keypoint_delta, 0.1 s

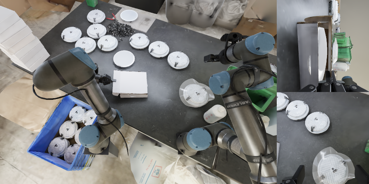R 425 620 518, 2 87 49, 100 -1 -3, 88. L -166 957 595, 97 22 2, 22 -97 1, 2. Camera 1041, 2 89 46, 100 -2 0

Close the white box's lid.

L498516498500502502502493502
